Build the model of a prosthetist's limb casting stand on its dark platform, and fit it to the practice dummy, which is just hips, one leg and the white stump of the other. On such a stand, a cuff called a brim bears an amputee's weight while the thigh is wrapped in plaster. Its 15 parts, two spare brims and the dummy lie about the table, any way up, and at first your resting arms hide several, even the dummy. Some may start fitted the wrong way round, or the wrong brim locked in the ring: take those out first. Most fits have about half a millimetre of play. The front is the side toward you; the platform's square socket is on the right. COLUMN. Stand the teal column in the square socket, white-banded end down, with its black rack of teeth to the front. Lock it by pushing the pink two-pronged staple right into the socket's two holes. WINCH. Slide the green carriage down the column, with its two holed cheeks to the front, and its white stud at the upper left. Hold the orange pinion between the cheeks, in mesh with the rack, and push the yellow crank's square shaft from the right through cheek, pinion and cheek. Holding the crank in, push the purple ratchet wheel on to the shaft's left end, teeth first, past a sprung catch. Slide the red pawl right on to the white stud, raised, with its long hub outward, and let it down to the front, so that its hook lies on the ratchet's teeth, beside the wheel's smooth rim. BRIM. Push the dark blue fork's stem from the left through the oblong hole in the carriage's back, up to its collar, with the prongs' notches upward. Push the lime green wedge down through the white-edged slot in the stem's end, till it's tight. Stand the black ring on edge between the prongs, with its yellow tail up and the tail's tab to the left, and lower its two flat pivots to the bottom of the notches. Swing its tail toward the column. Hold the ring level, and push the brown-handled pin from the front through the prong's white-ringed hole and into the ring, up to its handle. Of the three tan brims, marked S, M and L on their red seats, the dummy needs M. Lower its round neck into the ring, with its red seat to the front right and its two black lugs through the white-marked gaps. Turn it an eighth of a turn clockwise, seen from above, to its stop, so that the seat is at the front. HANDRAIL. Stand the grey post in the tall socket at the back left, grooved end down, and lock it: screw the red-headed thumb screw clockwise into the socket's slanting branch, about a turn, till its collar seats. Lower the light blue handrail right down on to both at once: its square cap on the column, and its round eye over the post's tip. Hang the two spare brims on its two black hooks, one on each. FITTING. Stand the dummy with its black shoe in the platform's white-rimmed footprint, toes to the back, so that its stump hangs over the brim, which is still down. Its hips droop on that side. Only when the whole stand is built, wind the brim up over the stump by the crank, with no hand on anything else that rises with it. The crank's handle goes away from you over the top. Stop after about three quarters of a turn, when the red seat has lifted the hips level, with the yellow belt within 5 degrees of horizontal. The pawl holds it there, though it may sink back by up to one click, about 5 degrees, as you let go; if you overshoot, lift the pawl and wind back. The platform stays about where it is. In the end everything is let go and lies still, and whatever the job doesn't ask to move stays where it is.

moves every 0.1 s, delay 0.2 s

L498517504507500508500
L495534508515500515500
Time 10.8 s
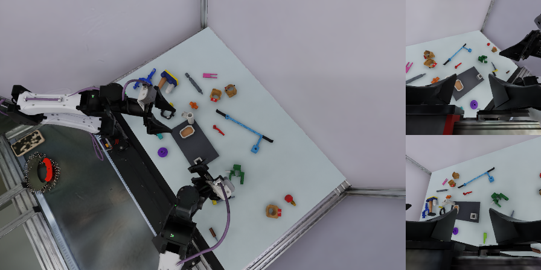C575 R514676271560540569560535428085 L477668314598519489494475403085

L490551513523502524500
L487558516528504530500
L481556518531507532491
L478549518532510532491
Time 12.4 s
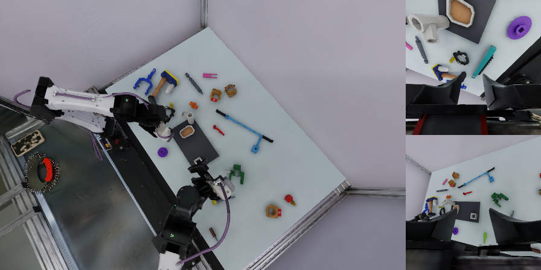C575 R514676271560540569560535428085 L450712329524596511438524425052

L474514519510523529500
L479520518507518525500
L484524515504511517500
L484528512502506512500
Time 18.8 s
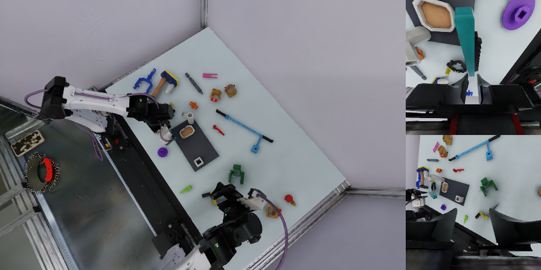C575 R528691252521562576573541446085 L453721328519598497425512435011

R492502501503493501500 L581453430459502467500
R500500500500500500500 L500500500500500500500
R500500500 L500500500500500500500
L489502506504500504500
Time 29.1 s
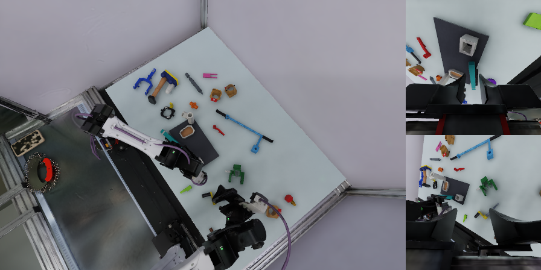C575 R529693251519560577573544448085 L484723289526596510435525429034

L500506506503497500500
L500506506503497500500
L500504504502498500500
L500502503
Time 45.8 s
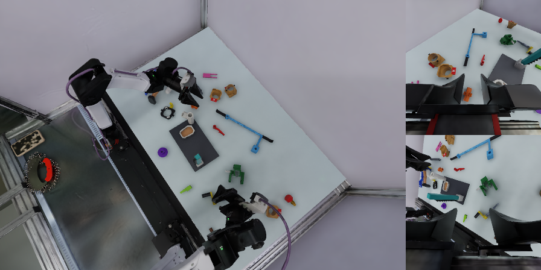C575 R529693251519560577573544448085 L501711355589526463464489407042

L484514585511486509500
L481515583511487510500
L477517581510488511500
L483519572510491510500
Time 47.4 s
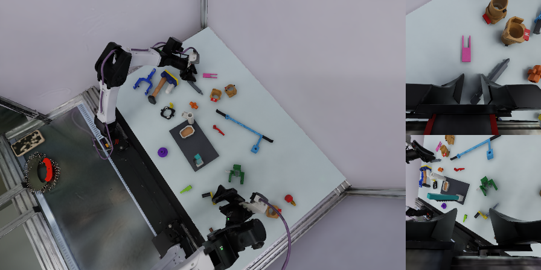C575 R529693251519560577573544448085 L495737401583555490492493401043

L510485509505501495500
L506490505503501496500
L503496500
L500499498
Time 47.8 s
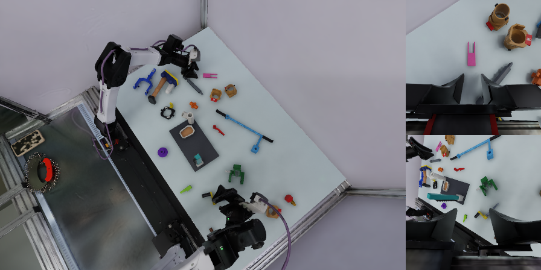C575 R529693251519560577573544448085 L497733404585552493492499400043

L499500497
L499501496
L499501496
L499501496
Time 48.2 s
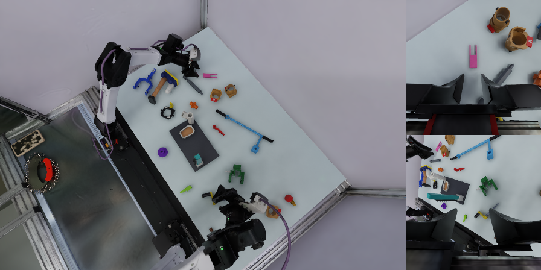C575 R529693251519560577573544448085 L498732405586551494492500400043

L499501497
L499501497
L499501497
L499501497
L499501498
L498502498
L498502498
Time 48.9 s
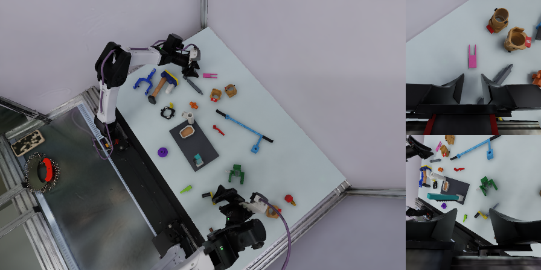C575 R529693251519560577573544448085 L498732405586550493492500400043

L498502499
L498502499
L499502499
L506507498500499500500
L514513498501498499500
L521516499
L526519501
L521516505502497500500
L519508512503496500500
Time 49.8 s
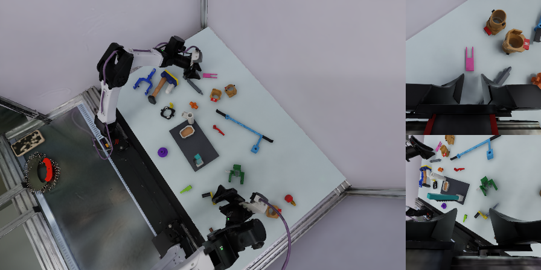C575 R529693251519560577573544448085 L501734402586549491490498400043

L513504513503496500500
L509505512503496501500
L505505511503496501500
L504505510503496501500
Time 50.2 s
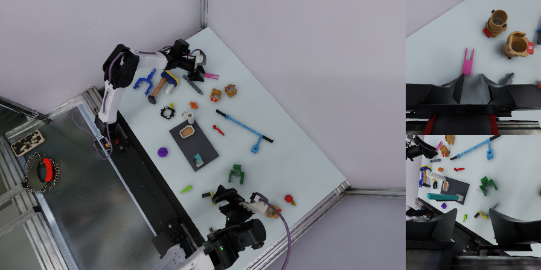C575 R529693251519560577573544448085 L506737401587548490490498401043

L504505510503496501500
L504505510503496501500
L503505509502496502460
L502504507501497502460
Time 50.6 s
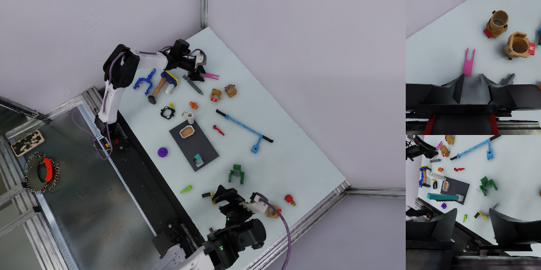C575 R529693251519560577573544448085 L506737401587548491490499400043

L500504505501498502469
L498504502
L497504500
L497504500
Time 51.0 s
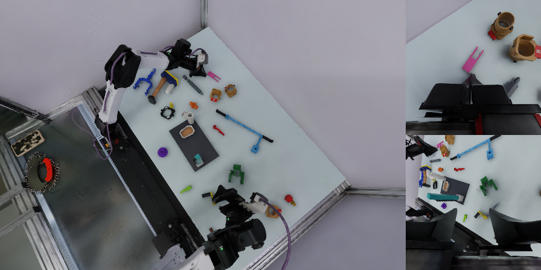C575 R529693251519560577573544448085 L508737403587548494493501400000

L497504500
L497504499
L497504498
L498504498
L498504498
L498504498
L498504498
L498503498
L498497499
L497491499
L497488498
L498484498
L502484499499502501540
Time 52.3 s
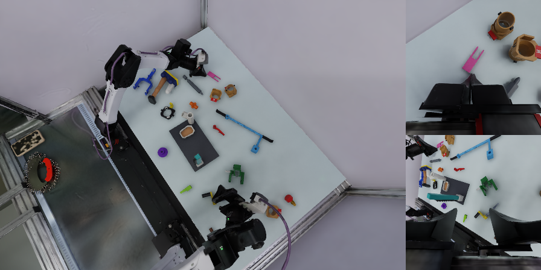C575 R529693251519560577573544448085 L508737403587549494493501400000

L506484500499504501540
L512485501500506500540
L517487502501508498515
L519488503501510497510
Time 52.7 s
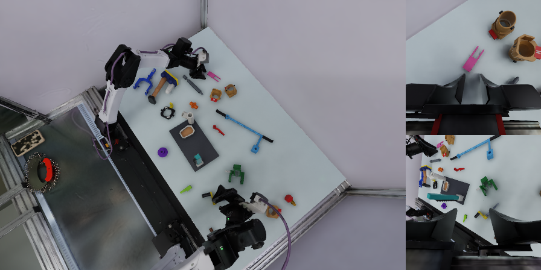C575 R529693251519560577573544448085 L508736404585552493493499400040

L519487501500511497500
L515488497500510497500
L510490493499508496500
L506495490499507496500
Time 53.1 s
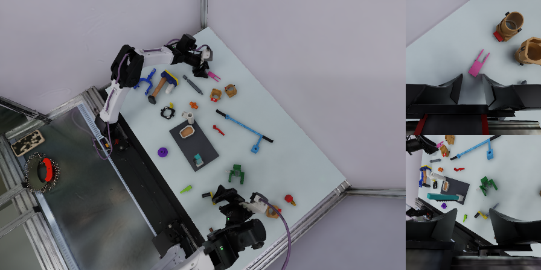C575 R529693251519560577573544448085 L512737408584554491489499401051

L506499490499506496500
L506502490499506496500
L506506490498506496500
L506506490498506496500
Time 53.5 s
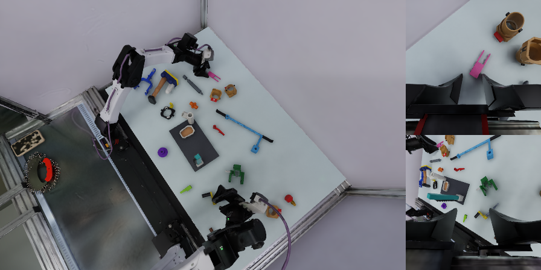C575 R529693251519560577573544448085 L512737408584554490488500401051

L505506491498505497500
L501506488498503497500
L498507485498501498500
L496507482
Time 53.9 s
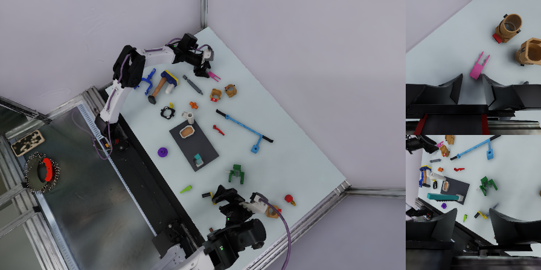C575 R529693251519560577573544448085 L513737408585552488486500401051

L493507479498499500500
L491508476496497502500
L490508473495496503500
L490508471494495504500
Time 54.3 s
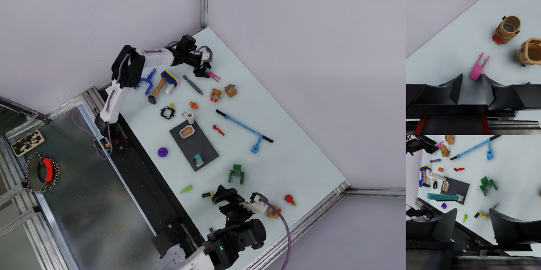C575 R529693251519560577573544448085 L513736407587548491487505401051

L491509471493495504500
L491509472493494504500
L491508472493494504500
L492508475493496504500
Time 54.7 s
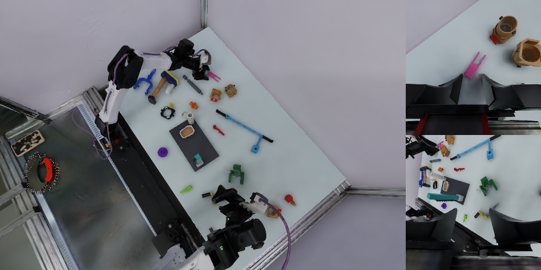C575 R529693251519560577573544448085 L512736404588548496493506400051

L493509477493498504500
L494508481493500503500
L494508482494501503500
L495508482494502504500
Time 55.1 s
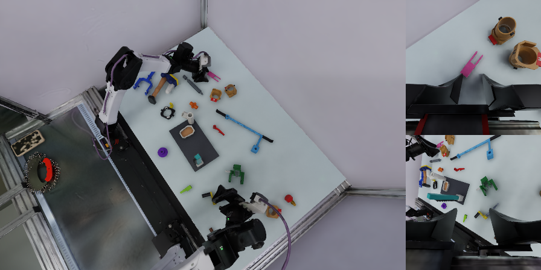C575 R529693251519560577573544448085 L511736402588548501498505400051

L495508481494502504500
L494508482494502504500
L494508482494502504500
L496502491497501502500
L497495501500499500500
L497490501
L497484500
L502482502498505501500
L507481505497509502500
L512483508496514502500
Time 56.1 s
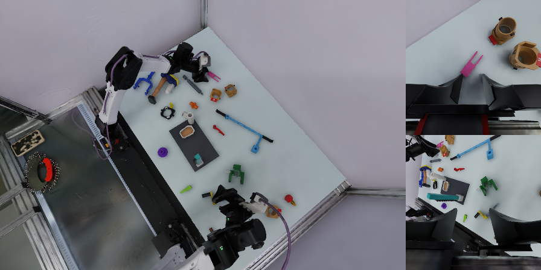C575 R529693251519560577573544448085 L511736402588548501499504400051

L516486509496517500500
L509494502495515499500
L502498495496512498500
L499497490497509496500
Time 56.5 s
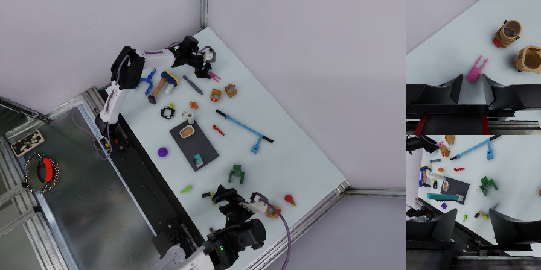C575 R529693251519560577573544448085 L515736406584553494492502400051

L500498491498507496500
L500499492497506496500
L500501492497505497500
L500501489497504497500
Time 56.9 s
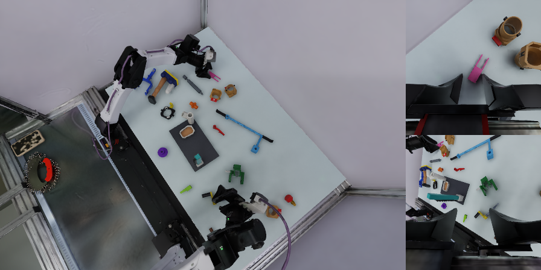C575 R529693251519560577573544448085 L515737406584554490487501401051

L499501485497503497500
L497501482497502497500
L494501481497501498500
L491501480497499500500
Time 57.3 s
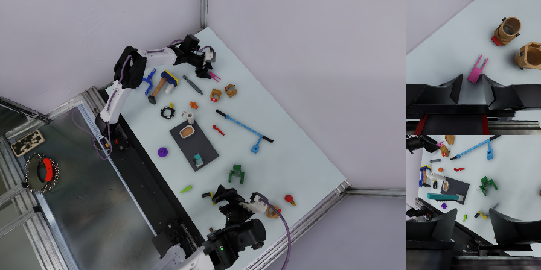C575 R529693251519560577573544448085 L515737406585552489486502401051

L491502478495499501500
L491502477495497502500
L492502476495497502500
L492502475495496502500
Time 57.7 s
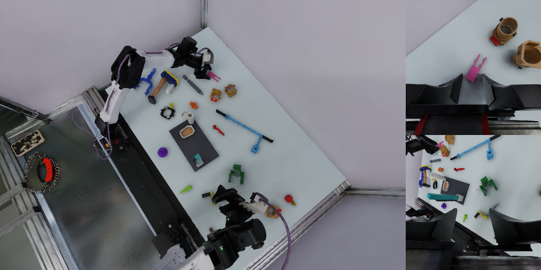C575 R529693251519560577573544448085 L514736405587549492488504401051

L493502475495496502500
L493502475495495502500
L494502475495495502500
L495502478494497502500
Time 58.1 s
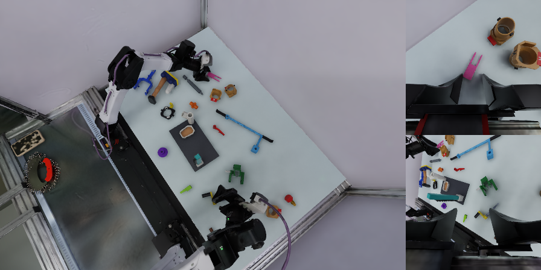C575 R529693251519560577573544448085 L513736402587549496493504400051

L496502481494499502500
L496502484495500502500
L496501484495501502500
L496502484496501502500
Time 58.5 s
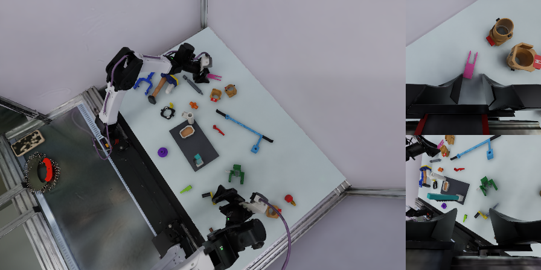C575 R529693251519560577573544448085 L512737400587549500498504400051

L496501484496502502500
L496501484496502502500
L496501484496502502500
L497497493498501501500
L497494501500499501500
L497488502499502501500
L498482502499506501500
L500483503498514501493
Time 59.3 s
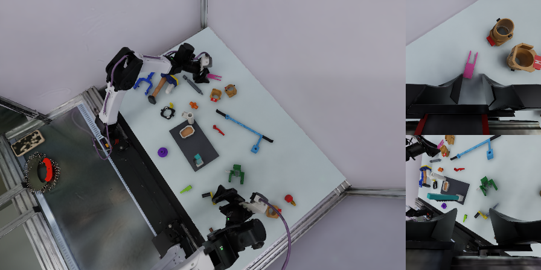C575 R529693251519560577573544448085 L512737400587549500499503400051

L502483505498521500493
L504484506498524497494
L501486501497524497500
L499486493496519496500
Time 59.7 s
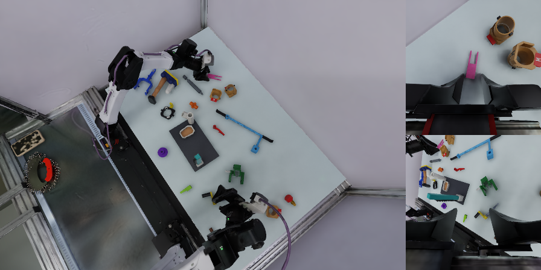C575 R529693251519560577573544448085 L512736403584554493491502400045

L501483488497514495500
L500483488497510494500
L502483491498507494500
L502483493498506494500
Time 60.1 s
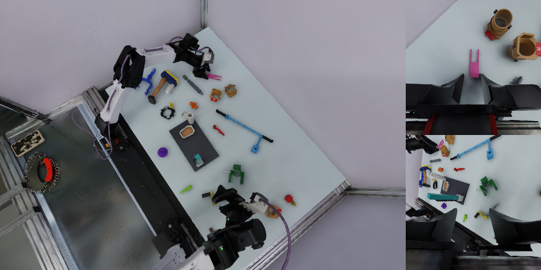C575 R529693251519560577573544448085 L512737404581555481478500402044

L502482495498505494500
L503483496499504494500
L503483498499503495500
L504484500501502495500
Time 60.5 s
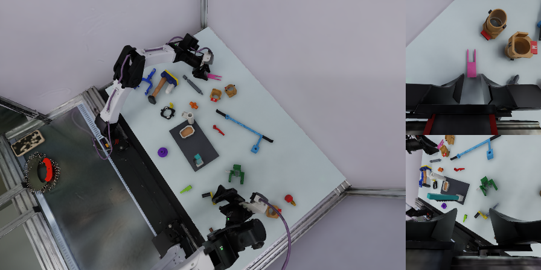C575 R529693251519560577573544448085 L511737402581554478475498403044

L504485502501501496500
L504486504502500497500
L504487505503500497500
L503489504503500498500
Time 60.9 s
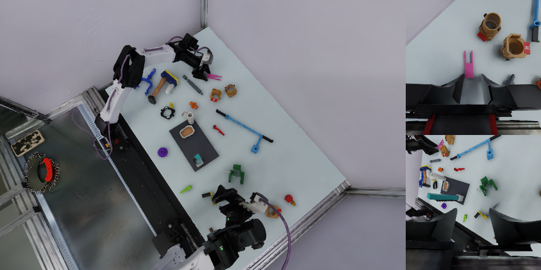C575 R529693251519560577573544448085 L511736401581552474472496404044

L502491503
L502492503
L502493503
L501494502
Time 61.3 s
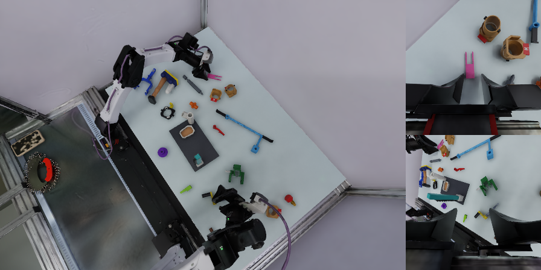C575 R529693251519560577573544448085 L512735401582551474472497404044

L500497501
hold
L500503500
L500504500
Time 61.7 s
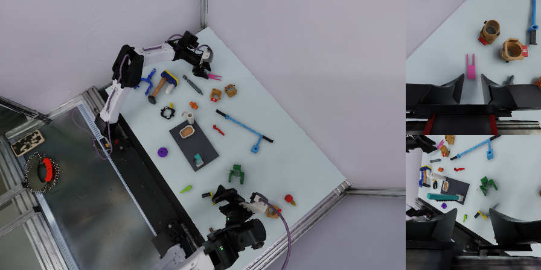C575 R529693251519560577573544448085 L513732402583551475472499404044

L499504500
L500504500
L499504500
L500504500
L504506500500497500500
L509509499500495500500
L510512498499496500500
L508517496498496502500
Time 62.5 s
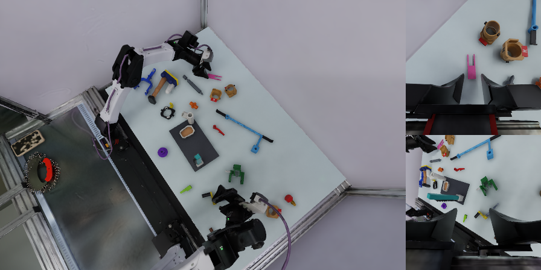C575 R529693251519560577573544448085 L513732403583550476472500404044

L505519495497497503500
L503522493497498504500
L501524493497498504500
L500526494497498504500
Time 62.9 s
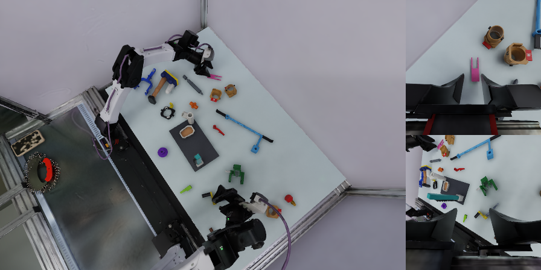C575 R529693251519560577573544448085 L515730404585548479474503403044

L499526494496498504500
L498527493496498505500
L497527492495498506500
L497528491495498506500
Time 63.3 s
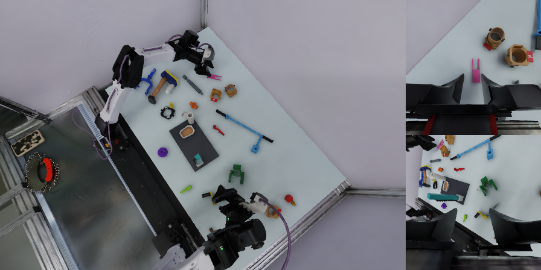C575 R529693251519560577573544448085 L516730404586547480475505403044

L497528491495498506500
L497526492495499505500
L498522494496499504500
L498514497498499503500
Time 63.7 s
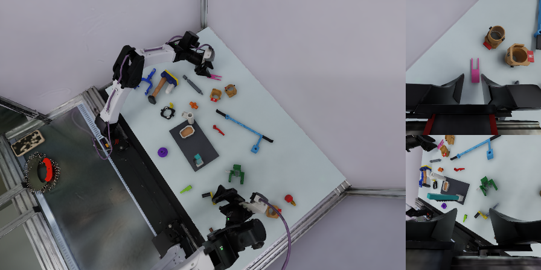C575 R529693251519560577573544448085 L516732403585548480475503403044

L499506500
hold
hold
hold
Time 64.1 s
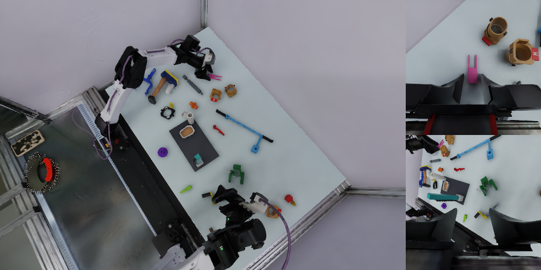C575 R529693251519560577573544448085 L515737402584550479476499403044

L500499500500500500468
L500499500500500500468
L500499500500500500477
L499499500500500500489
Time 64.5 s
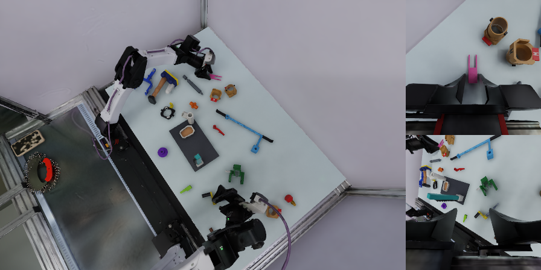C575 R529693251519560577573544448085 L515737402584550479476499403029

L499499500500500500489
L499499500500500500489
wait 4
L497490497498500502490
L494481495496500504490
L491459489494499506490
L489439484492497508490
L487425468490495510490
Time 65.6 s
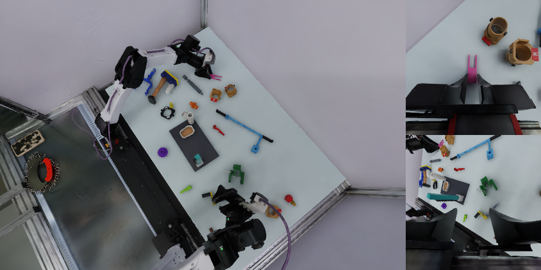C575 R529693251519560577573544448085 L515737402583552478476497403024

L489413455490493511490
L487414441490492512490
L484425432489492514490
L476445427488490517490
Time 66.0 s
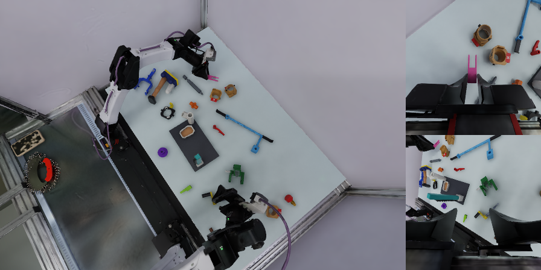C575 R529693251519560577573544448085 L511724393577560476482484403024

L469461427488489520490
L464472428489488522490
L463473430491487522490
L460474431494486521490
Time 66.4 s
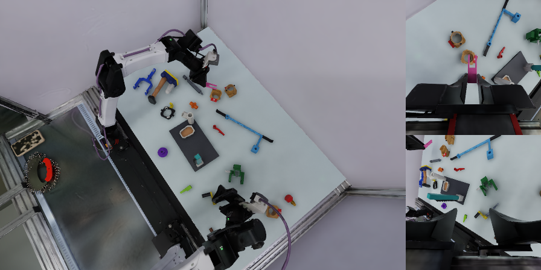C575 R529693251519560577573544448085 L506707371568569475491474404024

L458475432497485521490
L455480434500484521490
L454483437502483520490
L451490441506481520490
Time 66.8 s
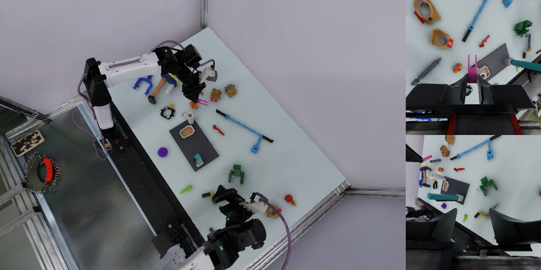C575 R529693251519560577573544448085 L496702348553581476506468405024

L450494445510479519490
L452498450516476514490
L455501453521474510490
L465505453526473500490
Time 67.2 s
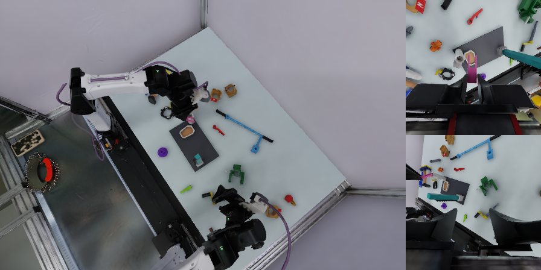C575 R529693251519560577573544448085 L482700326537592486522477405024

L477507452530472490490
L494511446529474478490
L511512442527476467490
L524514440519480459490
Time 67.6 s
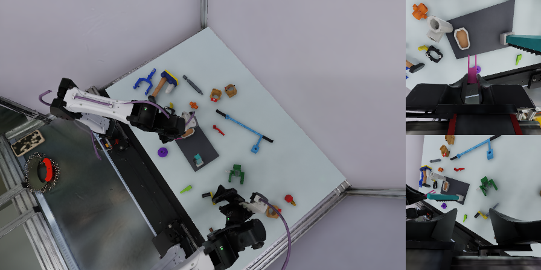C575 R529693251519560577573544448085 L468705305531594514535502406024

L531518438513483456490
L531529440508485458490
L530532441504487459490
L529536456502488465490
